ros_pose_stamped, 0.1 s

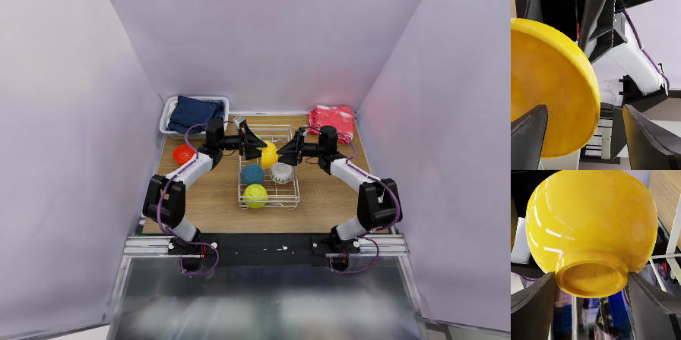R 303 -60 251, 17 98 -11, -2 -11 -99, 52. L 306 9 291, 11 -99 -7, 2 -7 100, 56. Camera -165 49 952, 49 -1 -87, -1 -100 1
right_pose: {position: {x: 0.3033, y: -0.0595, z: 0.2512}, orientation: {x: -0.742, y: 0.064, z: -0.056, w: 0.664}}
right_gripper: {position: 0.0523}
left_pose: {position: {x: 0.3057, y: 0.0092, z: 0.2909}, orientation: {x: 0.731, y: 0.045, z: 0.035, w: 0.680}}
left_gripper: {position: 0.0560}

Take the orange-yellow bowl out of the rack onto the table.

right_gripper: {position: 0.0110}
left_pose: {position: {x: 0.3101, y: 0.0009, z: 0.2956}, orientation: {x: 0.727, y: 0.039, z: 0.037, w: 0.685}}
left_gripper: {position: 0.0563}
